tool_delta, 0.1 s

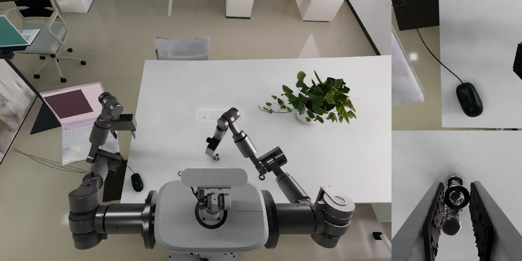R 106 1159 573, -7 100 5, 50 -1 86, 18. L -384 1040 600, -1 100 0, 100 1 3, 94. Camera 1249, 0 85 52, 100 0 0

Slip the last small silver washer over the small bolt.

R496500510500500500482 L500500500
